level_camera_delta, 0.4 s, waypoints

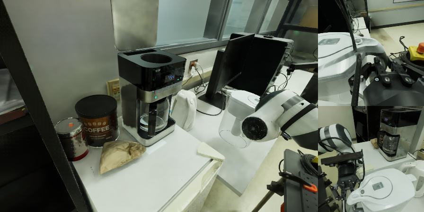R 551 406 515, 76 38 53, 55 8 -83, 28. Camera 645, 4 55 84, 100 -8 0

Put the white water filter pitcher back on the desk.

R499545505498501500473
